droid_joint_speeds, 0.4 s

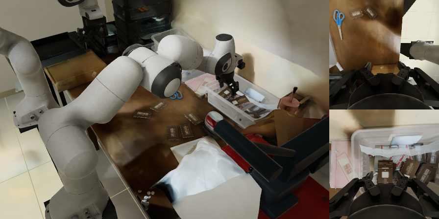R joints 4 55 10 -67 -14 137 -28, 820 -168 101, 28 1 -96, 0 -100 -1, 76. L joints 0 -40 0 -154 0 112 44, 324 303 295, -3 0 -100, -100 -1 3, 85. Camera -43 -869 886, 42 63 -65, 83 -56 0

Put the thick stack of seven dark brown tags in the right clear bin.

[-0.07, -0.48, 0.07, -0.41, 0.02, -0.07, 0.01, 0.11, 0.00, 0.00, 0.00, 0.00, 0.00, 0.00, 0.00, 0.00]
